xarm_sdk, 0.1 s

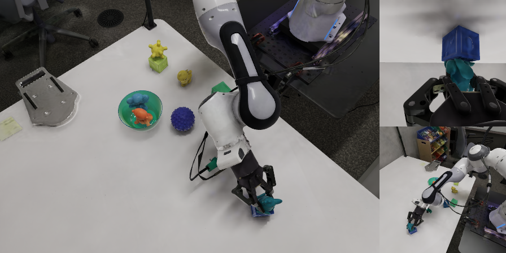R 569 292 82, 14 87 -48, -99 14 -2, 40. Camera 805 234 826, -30 -33 -90, -73 69 -1
arm.set_servo_cartesian([568.8, 292.2, 82.2, -177.6, 61.2, -96.1])
arm.set_gripper_position(389)

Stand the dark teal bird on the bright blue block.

arm.set_servo_cartesian([565.8, 293.3, 80.8, -172.4, 59.9, -92.2])
arm.set_gripper_position(777)
